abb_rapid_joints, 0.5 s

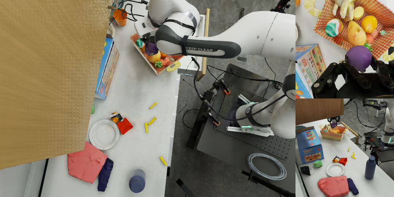R joints -1 15 -4 -101 7 119 -100, 645 -42 184, 7 7 -100, -100 -2 -7, 56. Camera 496 343 995, 8 -18 -98, -91 -41 0
MoveAbsJ [-1.5,14.7,-4.4,-100.8,7.4,119.1,-100.3], vmax, fine, tool0;
g_MoveTo 56.0;

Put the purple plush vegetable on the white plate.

MoveAbsJ [2.6,12.7,-0.7,-105.4,10.1,125.3,-93.7], vmax, fine, tool0;
g_MoveTo 15.2;
